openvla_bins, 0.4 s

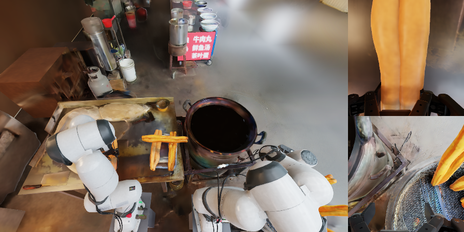R 655 332 961, 15 41 90, 81 48 -35, 89. L -486 336 1146, 4 74 67, 97 -20 16, 62. Camera 1156, 0 -62 -78

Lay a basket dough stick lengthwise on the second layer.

160 149 117 137 126 114 254 128 128 128 128 128 128 175
